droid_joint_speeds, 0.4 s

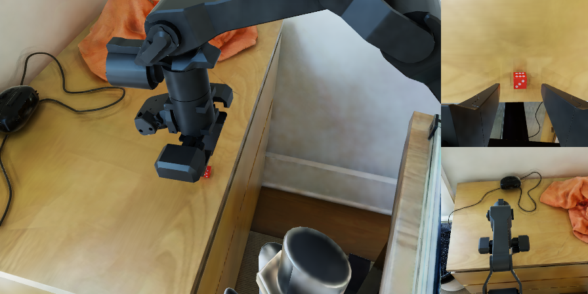R joints 9 137 116 -75 1 1, 430 66 35, -11 -3 -99, 14 -99 1, 42. Camera 236 430 503, 29 -62 -73, -91 -42 0

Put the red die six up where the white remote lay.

[0.00, 0.00, -0.10, 0.10, 0.00, -0.01, 0.49]
